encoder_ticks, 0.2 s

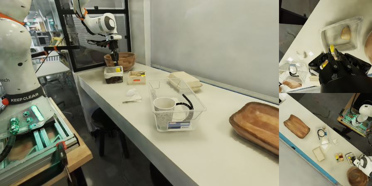R joints 17 30 8 -103 -16 124 82, 570 220 134, -7 -20 -98, 74 65 -19, 22. Camera 19 -696 406, 57 69 -45, 75 -66 -6
2239,2393,2139,872,1866,3455,2978,22

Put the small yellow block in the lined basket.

2151,2418,2182,921,2001,3413,2833,27
